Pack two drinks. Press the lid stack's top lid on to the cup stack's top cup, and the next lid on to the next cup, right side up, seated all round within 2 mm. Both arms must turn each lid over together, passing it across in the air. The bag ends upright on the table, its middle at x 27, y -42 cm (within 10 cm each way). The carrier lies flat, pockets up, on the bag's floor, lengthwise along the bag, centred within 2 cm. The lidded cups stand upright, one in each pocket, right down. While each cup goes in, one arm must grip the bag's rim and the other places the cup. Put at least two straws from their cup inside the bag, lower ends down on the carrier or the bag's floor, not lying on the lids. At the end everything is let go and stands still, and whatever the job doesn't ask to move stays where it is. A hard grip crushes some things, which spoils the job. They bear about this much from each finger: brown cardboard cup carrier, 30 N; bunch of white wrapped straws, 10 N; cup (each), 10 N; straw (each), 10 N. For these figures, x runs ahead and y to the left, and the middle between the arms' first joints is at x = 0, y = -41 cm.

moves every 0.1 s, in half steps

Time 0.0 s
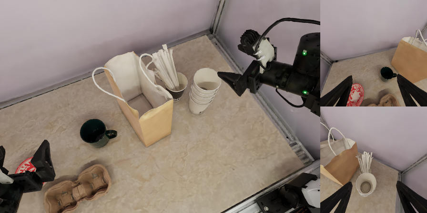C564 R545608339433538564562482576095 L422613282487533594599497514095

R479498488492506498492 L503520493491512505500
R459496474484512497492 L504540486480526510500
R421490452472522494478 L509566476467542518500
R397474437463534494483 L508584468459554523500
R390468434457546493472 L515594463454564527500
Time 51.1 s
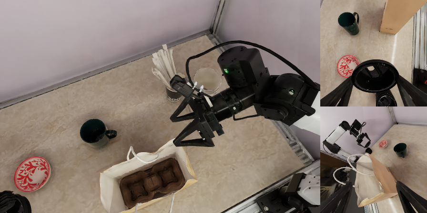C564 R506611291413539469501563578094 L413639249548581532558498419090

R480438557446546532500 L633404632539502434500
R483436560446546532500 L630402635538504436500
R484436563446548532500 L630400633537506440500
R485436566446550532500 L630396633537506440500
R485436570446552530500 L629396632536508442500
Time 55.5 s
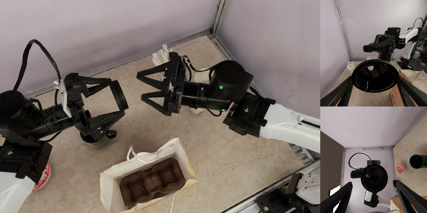C564 R487601314401502517502600499094 L474602308591502541541496409090

R457502489
R458508492
R459508494
R464508497
R470508499
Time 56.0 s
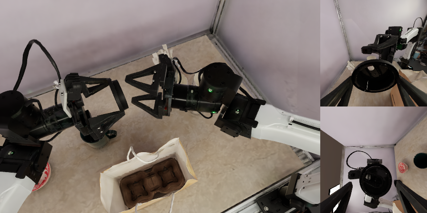C564 R481601312401502515502600499094 L474602308591502541541496409090

R472508498
R470508497
R469508495
R471508496
R476508500
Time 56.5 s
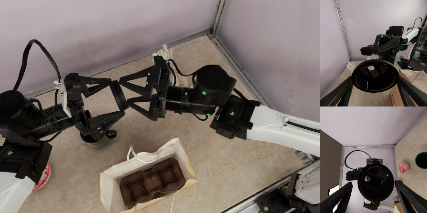C564 R478601310401502515502600499094 L474602308591502541541496409090

R481508502
R485508504
R486508502
R486508502
R486508502
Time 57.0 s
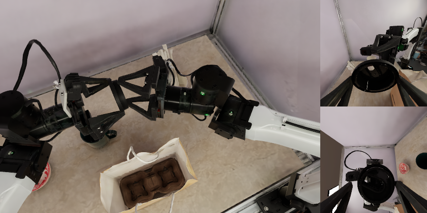C564 R477601311401502516502600499094 L474602308591502542542496409090

R488508501
R492508498
R495506496
hold
R503496503
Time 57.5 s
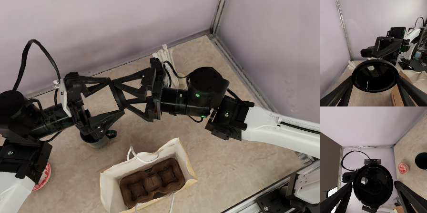C564 R476603310401503517503600498094 L473602308590502543543496410090

R503496503
R503496503
R503494503
R503496503
R504496502
R501496503
R502496501
R502496501
R502496501
R502496501
R502496501
R501496498
R501496498
R501496498
R502496501500500500495
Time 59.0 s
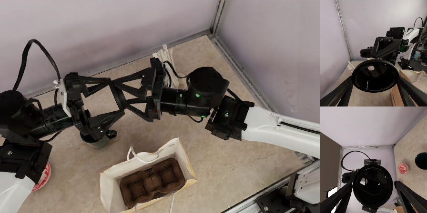C564 R476603310401503517503600498094 L474602308591502542542496409090

R502496501500500500495
R501496498500500500493
R501498498500500500493
R501500498500500500493
R502500501500500500493
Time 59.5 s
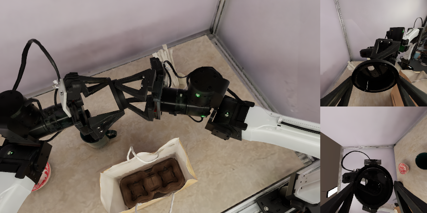C564 R476602310401503517503600498082 L474601308591502542542496409090

R502500501500500500493
R500498500500500500493 L501504503
R501496498501500503493 L502504501
R501496498501500503495 L499504502
R500498500502500501495 L499504502
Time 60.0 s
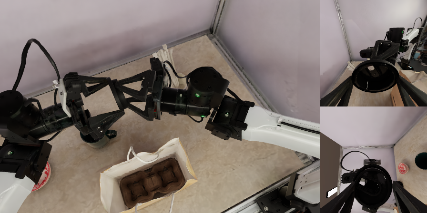C564 R476603310401504517503600498077 L474601308591501542542496409090

R505498503502500501506 L501504503
R509498504 L499504502
R508498502 L499504502
R506498501 L500504500
R506498501 L500504500
R506498501 L499504502
R506498501 L499504502
R506498501 L499504502
R506498501 L502504501
R506498501 L499504502
R506498501 L500504500
R504498500 L499504502
L500504500
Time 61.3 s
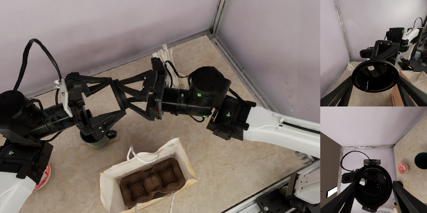C564 R476602310401504516503600498077 L474601308591501542542497409090

L500506500
L500504500
L500506500
L500504500
L500504500
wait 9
L500504500497502501514
L500502500497502501505
L500502500497500501504
R498506499 L498494499
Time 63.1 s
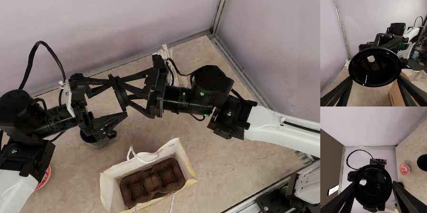C564 R477600311401500517500600501077 L475604308591503540541493409094

R495514496495500496500 L497480497506498501500
R495518496494498495500 L497478497509498500500
R495518497494498495500 L477478487509498500500
R496518498494500495500 L455478477506498501500
R521518507495500491500 L436480453502500510495
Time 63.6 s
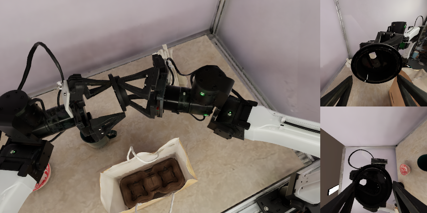C564 R477600311401501517501600501077 L472605308591504541541492409094

R546520519499498488500 L423478427498502519495
R581524529511496472500 L442476401490506535494
R606524533524494458500 L466484383483508547494
R612528525535488443500 L485496374474512556495
R608540514540484433500 L488516369467510562494
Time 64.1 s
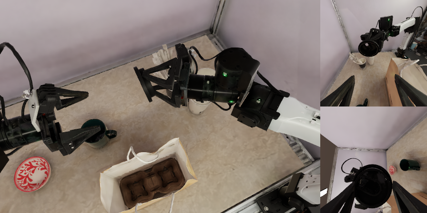C564 R493602319403517520519598509077 L462598296589523540542499409084

R600550508541480426500 L486536364458508567494
R600554508542480423500 L484546358454506571494
R607556507540480422500 L495572368450506570494
R614556506541480420500 L506600377447508568494
R617554508541480420500 L522620413452506551494
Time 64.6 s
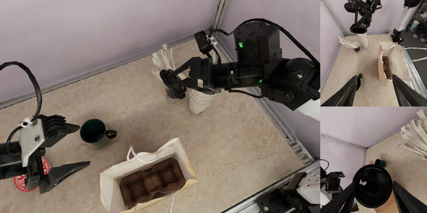C564 R511608323416550521554577534077 L461600276575559532540499408074

R620554511542482418500 L526612448465504537494
R620554516542482418500 L515578476479502521494
R623556519542484418500 L508534488494500513494
R623556524543484416500 L502494496506498505494
R624554526543486416500 L504488495508500502494
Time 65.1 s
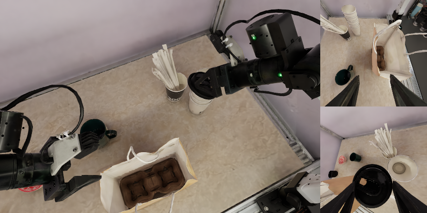C564 R531615327442575531576536554077 L463614272567572521539491408064

R614540526539486425500 L505488494506500501494
R604524524537488433500 L506488492504500500494
R574512516525492454500 L506490492503500499494
R549508509516496470500 L505494494503500499494
R529510504507498481500 L503500497500500500494
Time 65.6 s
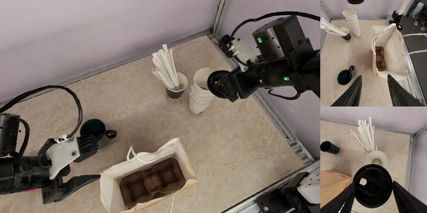C564 R544618330462582543578503562077 L463612271566571523538494408054

R521514503501500487500 L502502501498500499494
R515514500498500490500 L500502504498500499494
R513514500497500492500 L500502504498500499494
R511512501497500492500 L500502504498500499494
R507510499 L501502503498500499494
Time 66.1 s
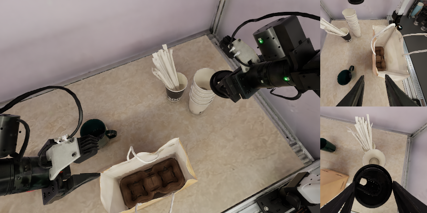C564 R546619330465583543578500563077 L464612270566571523538495408044

R503508499
R500506500 L501504503
R497504501 L501504503
R497504501 L501506503
R497504503 L500506500
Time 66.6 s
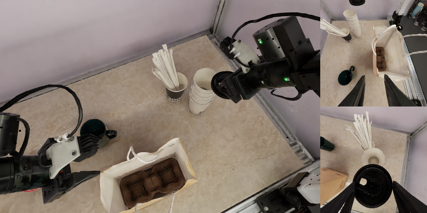C564 R547619330467584543578499563077 L464612271566571524538495408041

R497504503 L501504498
R497504503
R497502503
R497502503
hold
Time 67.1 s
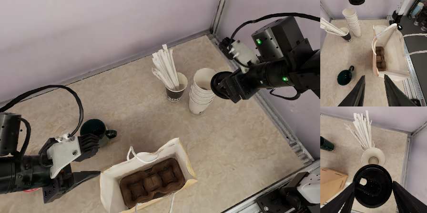C564 R547620330467584542578499563077 L464612271566571523538494408041

hold
hold
R498496499
R498496499
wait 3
R488502516 L505508503489500495500
R476508533 L508518506480500491500
R461516552 L515528511469500486500
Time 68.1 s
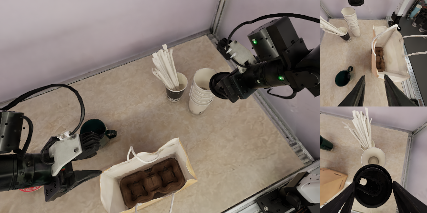C564 R545622331468586541578499563077 L465613272568571520538489408041

R449514567 L517536510462500482500
R452512566506500505500 L523538508461500480505
R460508559507500508500 L522534504461502480505
R473498540507500508500 L518520499472500485500
R479496530507500508500 L520516500479500488500
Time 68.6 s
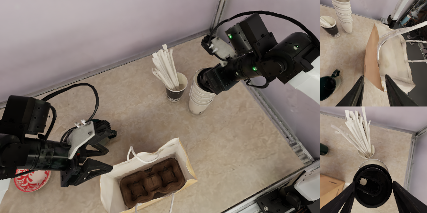C564 R539629340469586540578499562077 L469621275574567505536467413045

R483496523507500508500 L519514498484500492500
R485498519507500508500 L521514498487500494500
R488504516506500505500 L517516501488500497500
R491508511 L519516502489500499500
R495508506 L519514502493502501500
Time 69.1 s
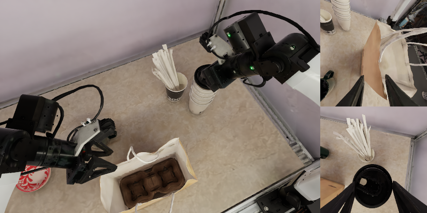C564 R537628342467584543578499562077 L471624275575566501536460416045

R496506505 L519512502493502501500
R498506504 L517514501493502501500
R498506504 L515514500492500503500
R499506502 L512512499492500503500
L507508499
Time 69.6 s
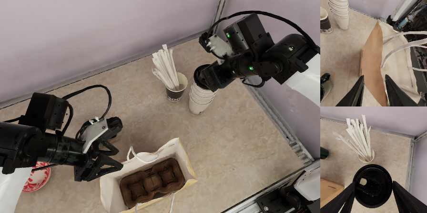C564 R537629343467584543578499562077 L474626276575566499536457417045

L503504497
L500504496
L500504496
L499504497
L499504497
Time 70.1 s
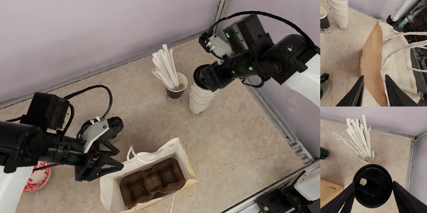C564 R537629343467584543578499562077 L474626276575566498536456418045

hold
hold
hold
hold
hold
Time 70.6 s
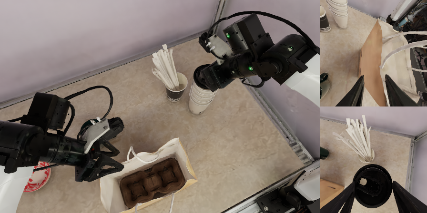C564 R537629343467584543578499562077 L474626276575566497536456418045

hold
hold
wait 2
R500504500
R500508500
R500512500
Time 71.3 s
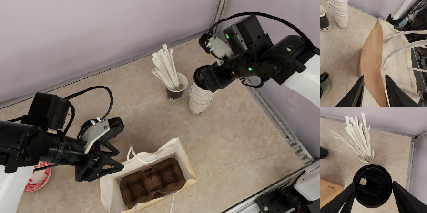C564 R537630343467584543578499562077 L474627276574567497537456418045

R497510501
R497506501
R497504501501500503500
R502510496498500499500
R505514494495500497500
